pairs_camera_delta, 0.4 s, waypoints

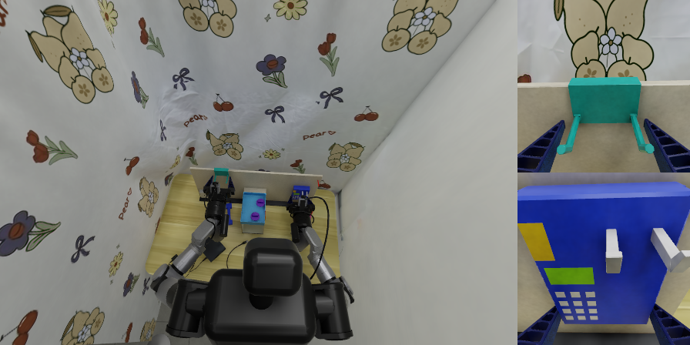R 223 137 1453, 2 -67 75, 100 3 0, 84. L -187 26 1314, 5 -84 55, 100 6 -1, 85. Camera 1413, 2 -52 -85

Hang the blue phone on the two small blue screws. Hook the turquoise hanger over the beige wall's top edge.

R: position x=+0 y=-2 z=+0 rotation rx=+0.7 ry=+0.2 rz=-0.2 grip=-42 | L: position x=+0 y=+0 z=+0 rotation rx=-0.1 ry=-0.2 rz=-0.5 grip=+1
